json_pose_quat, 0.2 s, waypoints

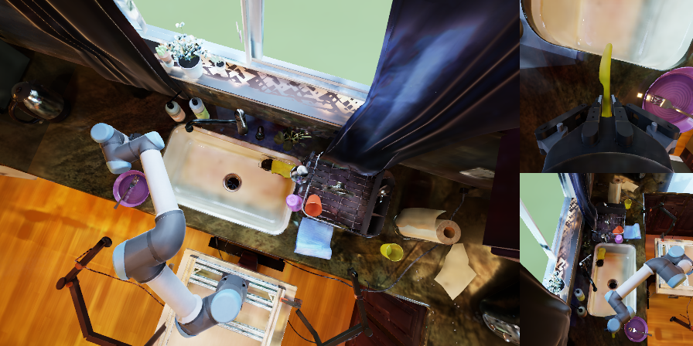R 501 644 63, 0 -1 -100, -97 -24 0, 16. Camera 396 -20 1271, 15 5 -99, 30 -95 0
{"arm": {"position": [0.501, 0.644, 0.063], "rotation": [0.002, 0.786, -0.618, 0.002], "gripper": 0.016}}

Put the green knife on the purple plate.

{"arm": {"position": [0.485, 0.644, 0.064], "rotation": [0.004, 0.814, -0.580, -0.006], "gripper": 0.000}}
